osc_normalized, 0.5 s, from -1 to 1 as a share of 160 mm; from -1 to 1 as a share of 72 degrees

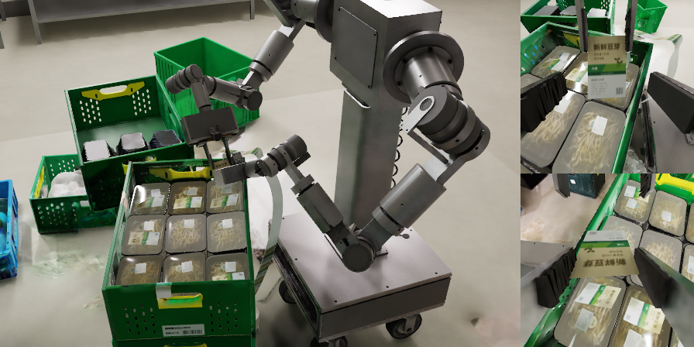R 460 2 903, -6 67 -74, 100 10 0, 53. L 451 83 916, 8 -82 -57, -100 -10 -1, 76. Camera 869 1471 1905, -28 -77 -56, -94 34 0

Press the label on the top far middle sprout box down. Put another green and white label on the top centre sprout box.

[-0.003, 0.000, -0.002, 0.000, 0.000, 0.000, 0.00, 0.013, -0.135, -0.099, -0.030, -0.007, 0.008, -0.58]
